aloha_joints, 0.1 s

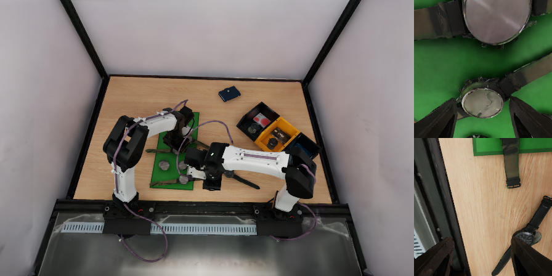R joints 71 96 72 -67 0 -15, 96 -26 104, 0 0 -100, 100 -7 0, 55. L joints -31 109 71 -53 0 0, 280 131 28, -2 2 -100, -53 -85 -1, 51. Camera -203 19 972, 50 -2 -87, 1 -100 3
[-0.547, 1.907, 1.231, -0.921, 0.003, 0.003, 0.55, 1.233, 1.673, 1.264, -1.167, -0.005, -0.260, 0.59]

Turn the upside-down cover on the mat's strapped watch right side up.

[-0.548, 1.910, 1.228, -0.917, 0.004, -0.002, 0.54, 1.233, 1.673, 1.264, -1.167, -0.005, -0.260, 0.61]
